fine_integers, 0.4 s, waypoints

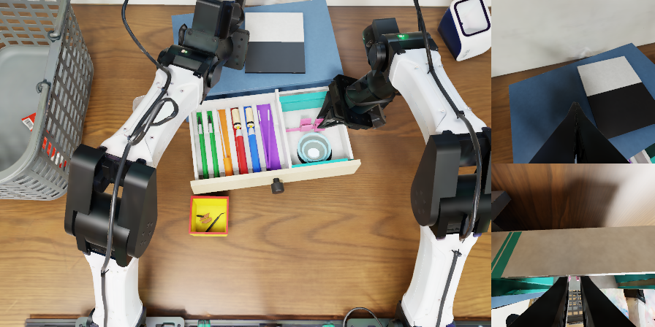R 409 -115 96, -9 53 -84, -99 -14 1, 13. L 553 72 172, 72 -20 -67, -27 -96 0, 0. Camera 33 39 898, 33 0 -94, 0 -100 0
40924,-11547,9578,-20484,17806,6075,1336,55296,7177,17245,27509,-3746,12283,0

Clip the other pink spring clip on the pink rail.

41014,-11625,9362,-20628,17823,6156,0,55284,7179,17250,27510,-3747,12281,0
